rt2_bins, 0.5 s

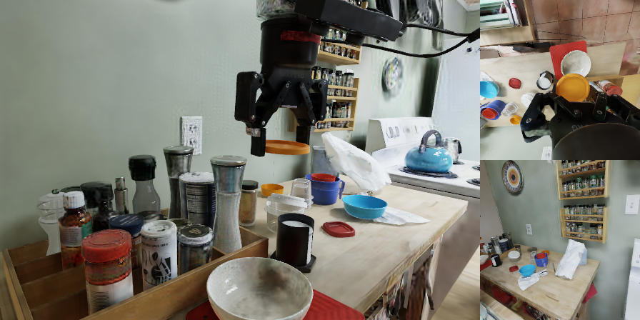R 300 472 230, 3 -1 -100, 11 99 0, 79. Camera 42 780 292, 73 -66 -19, -66 -75 3

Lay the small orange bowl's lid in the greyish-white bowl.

0 119 143 73 128 128 129 142
